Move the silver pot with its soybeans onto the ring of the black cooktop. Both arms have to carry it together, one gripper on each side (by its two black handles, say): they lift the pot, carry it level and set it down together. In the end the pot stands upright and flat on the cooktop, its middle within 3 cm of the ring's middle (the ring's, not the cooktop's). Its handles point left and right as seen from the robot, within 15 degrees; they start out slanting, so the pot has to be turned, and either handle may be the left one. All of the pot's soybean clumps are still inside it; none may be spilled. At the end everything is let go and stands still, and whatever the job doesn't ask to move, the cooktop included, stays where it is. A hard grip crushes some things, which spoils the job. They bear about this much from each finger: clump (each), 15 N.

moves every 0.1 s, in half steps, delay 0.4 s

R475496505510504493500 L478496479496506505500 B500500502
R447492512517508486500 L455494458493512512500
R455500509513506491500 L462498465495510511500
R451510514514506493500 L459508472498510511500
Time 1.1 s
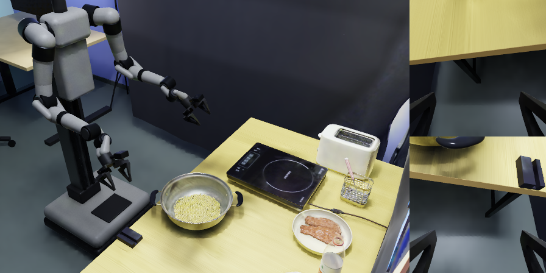C534 R417755541552566446446477419089e328701618 L501751659572562469445523420089e397701717

R446500517520508487500 L448504463495514513500
R443494509515508487500 L450500459493514512500
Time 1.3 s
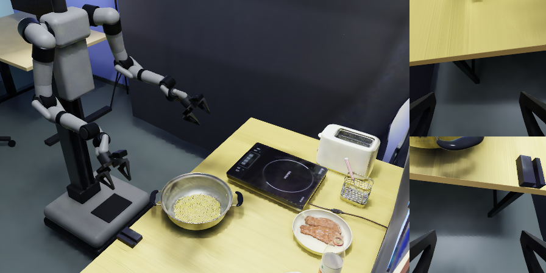C534 R415752542555566448443485419089e325702620 L498748655569563464442520421089e397701717

R445500515517508489500 L452500460495512513500
R441498520522508485500 L445500458494514516500
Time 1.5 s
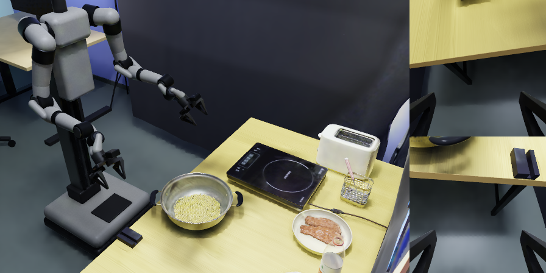C534 R411753543555566450441488420089e322703622 L496748653567564463439518422089e396701717

R448496513518508488500 L452498460493512512500
R449498517518508488500 L453500462493512512500
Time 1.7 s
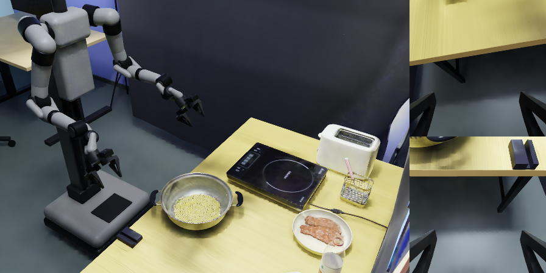C534 R406752544557567452438496421089e319705624 L491747649563566458435514425089e395701718

R447494521522508483500 L445500458494514516500
R450494515517508486500 L449498460495514513500
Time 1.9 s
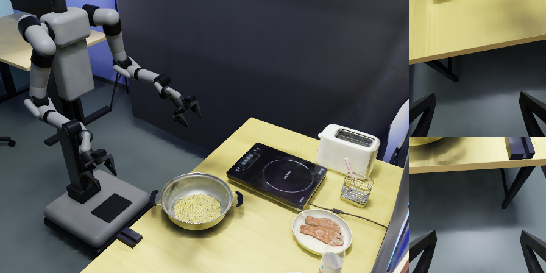C534 R400752545558567454436503423089e315706627 L487747645558568454432510428089e395701718

R451498516518508488500 L453496459493512512500
R449492520522508483500 L447496454493514514500
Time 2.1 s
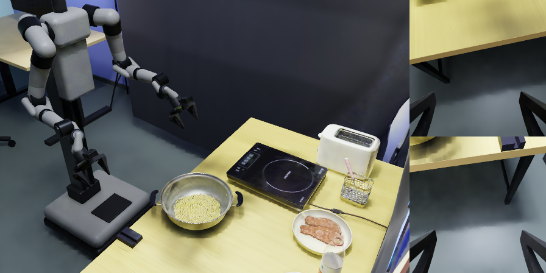C534 R394751546560567456434510426089e312706630 L483746641553568450428506431089e395702718

R450492512517508486500 L452496458493514512500
R452496518517508486500 L454492456493512512500
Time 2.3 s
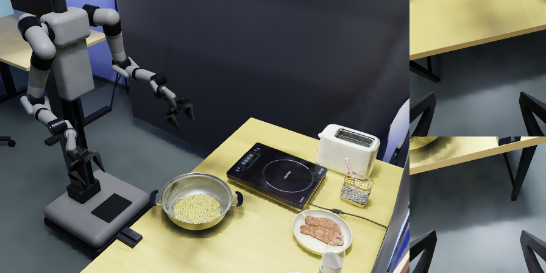C534 R388750547562567459432518429089e309707634 L477746637547570446425501434089e394702718

R449492520521508481500 L448488451492514513500
R448492513517508486500 L451488453492514513500
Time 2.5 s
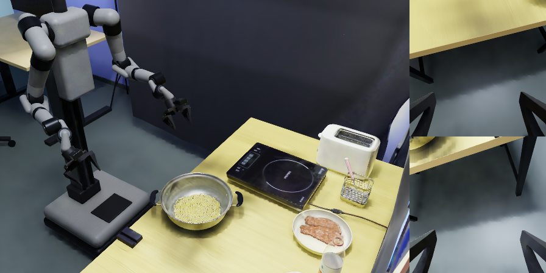C534 R383750549564566461432527432089e308707637 L473746633542571443422497437089e394702718

R453496517518508488500 L454490454492512513500
R449490517519508482500 L449488450492514513500
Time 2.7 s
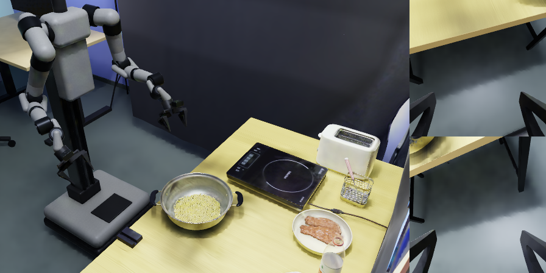C534 R377749550567565464431536437089e306707640 L467746629536572440419492442089e394702717

R452490511516508484500 L451490453493514512500
R452494515519508485500 L454492456495512513500
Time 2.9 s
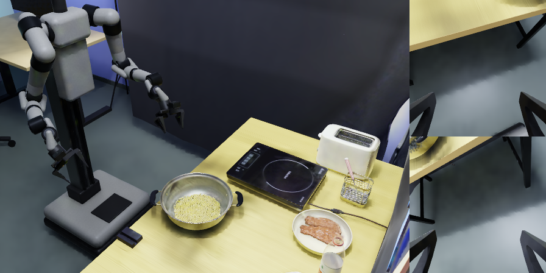C534 R372748551568564465431541441089e305707642 L463745625531571437417488446089e394702717

R449490517522510483500 L448492451493514514500
R447496511518510488500 L450492454492512513500
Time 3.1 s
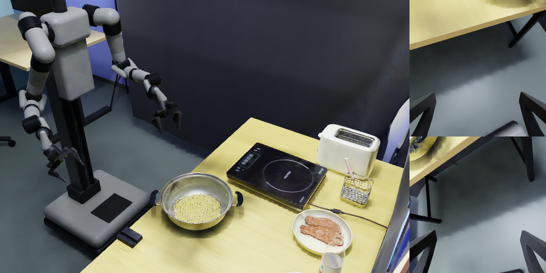C534 R367747552570563468431549446089e304707644 L459743621526571434415483449089e394702715

R452498518519508485500 L451494456493512514500
R446492517519508482500 L447494454494514516500
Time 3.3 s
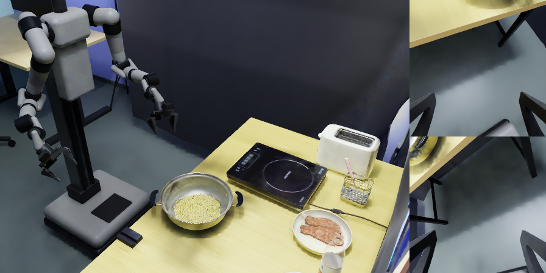C534 R362746553573561469433555451089e303707646 L454742616520570431414479454089e395701714

R447494511517508486500 L453492455493514512500
R454496514518508488500 L453490455493512512500
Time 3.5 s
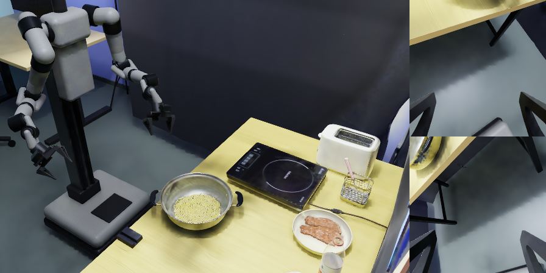C534 R356745554574560470434561457089e303707647 L449741612514569429413474459089e395701712

R455490511517508486500 L454492456493512512500
R454490507514508485500 L454490456492512513500
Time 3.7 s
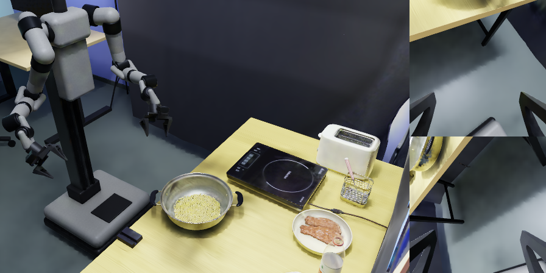C534 R352744556577557472436567463089e302707648 L445741608508568427412470463089e395701710

R476496507510504491500 L472494473496508508500
R477494506508502494500 L480494477497506507500
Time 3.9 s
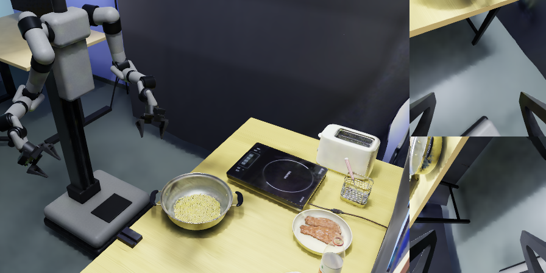C534 R346744558579556473438572469089e301706649 L440740604502567426412466467089e395701708

R479492505507502493500e476492497 L476494475496506508500
R477492501507504493500e473490496 L474494476496506508500
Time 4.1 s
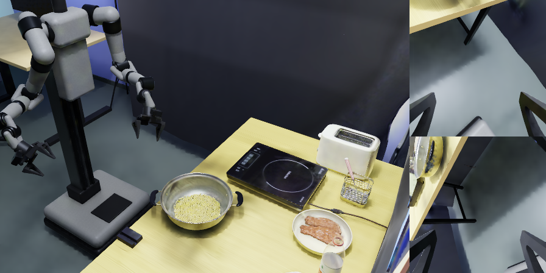C534 R341743559580554474441577476089e301706649 L436740600496565424412462472089e395700707

R475500502505504497500 L477496480496506505500
R478498500503504498500 L482496483498506504500
